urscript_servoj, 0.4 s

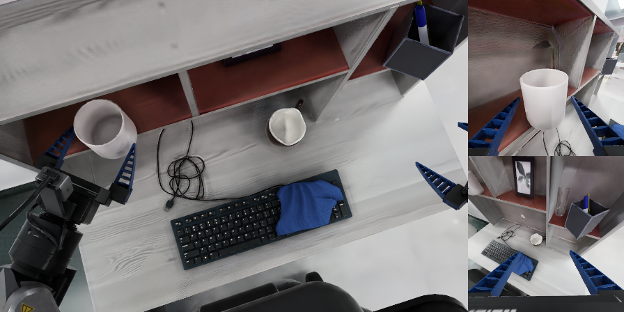R joints 49 -45 -71 -131 64 -65 50, 246 -408 392, 75 32 -57, 40 -91 2, 101. L joints -2 20 13 -129 -103 -51 -50, 437 140 389, 77 -64 -4, -64 -77 0, 101. Camera 200 -18 1065, 21 -7 -98, -30 -95 0
servoj([0.8575, -0.7784, -1.2360, -2.2825, 1.1179, -1.1364, 0.8766]) # right
rq_move(0) # right
servoj([-0.0338, 0.3463, 0.2329, -2.2579, -1.8045, -0.8835, -0.8697]) # left
rq_move(0) # left

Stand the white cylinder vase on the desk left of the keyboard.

servoj([-0.0710, 0.3609, 0.1901, -2.2293, -1.8425, -0.8494, -0.8974]) # left
